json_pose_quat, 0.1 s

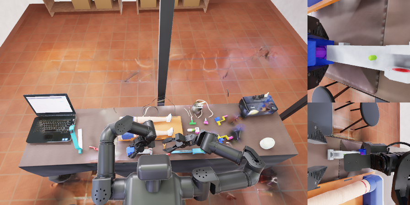R 295 -93 136, 0 76 -65, 100 0 0, 46. L 294 172 31, -3 56 -83, -100 -4 1, 52. Camera -82 -1 1339, 53 -2 -84, -4 -100 0
{"right": {"position": [0.295, -0.093, 0.136], "rotation": [0.298, -0.642, -0.642, -0.295], "gripper": 0.046}, "left": {"position": [0.294, 0.172, 0.031], "rotation": [0.199, -0.690, 0.662, 0.213], "gripper": 0.052}}

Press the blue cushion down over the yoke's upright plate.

{"right": {"gripper": 0.047}, "left": {"position": [0.294, 0.170, 0.029], "rotation": [0.197, -0.690, 0.664, 0.210], "gripper": 0.041}}
